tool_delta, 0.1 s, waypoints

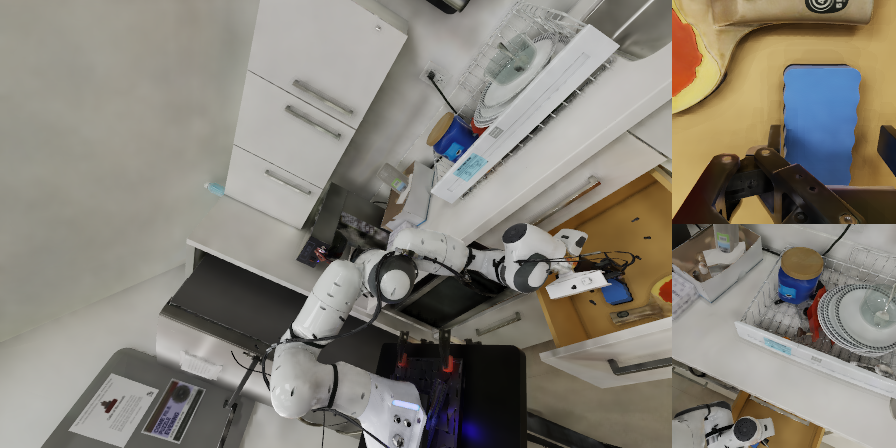R -18 892 680, -1 100 0, -82 -1 57, 72. Camera 542, -29 15 94, 46 89 0

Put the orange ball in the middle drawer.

R499500500499500500499
